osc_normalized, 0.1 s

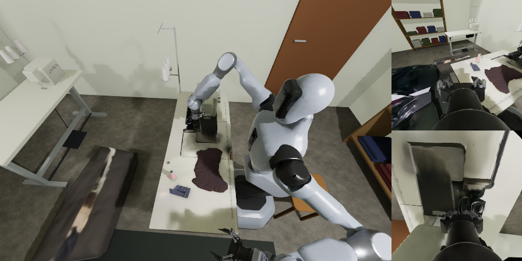R 432 -425 70, -4 -27 -96, 99 8 -6, 13. L 294 448 286, 74 -30 -60, -37 -93 1, 90. Camera 378 507 1152, 4 -60 -80, -100 -7 0

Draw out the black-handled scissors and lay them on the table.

[0.026, 0.079, 0.047, -0.002, -0.008, -0.001, 1.00, 0.000, 0.000, 0.000, 0.000, 0.000, 0.000, -1.00]
